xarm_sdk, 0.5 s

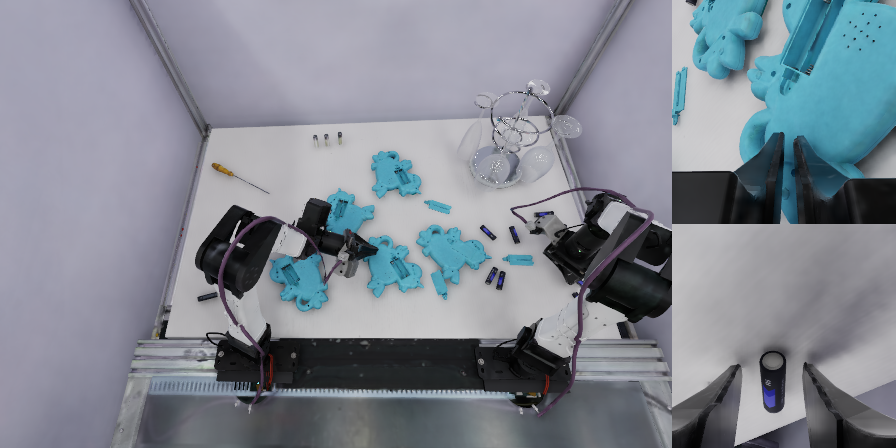R 217 -470 17, -1 1 -100, 70 -72 -1, 36. L 263 27 46, -15 -94 -29, -67 32 -67, 7. Camera -152 50 934, 48 8 -87, 4 -100 -6
right.set_servo_cartesian([216.8, -470.2, 17.5, -179.5, 0.1, 44.2])
right.set_gripper_position(346)
left.set_servo_cartesian([263.1, 27.3, 45.5, -113.8, -43.2, -172.5])
left.set_gripper_position(66)

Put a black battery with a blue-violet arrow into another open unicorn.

right.set_servo_cartesian([216.0, -469.4, 20.2, -179.2, 0.1, 44.0])
right.set_gripper_position(0)
left.set_servo_cartesian([252.3, 35.2, 20.9, -121.0, -47.7, -165.9])
left.set_gripper_position(74)
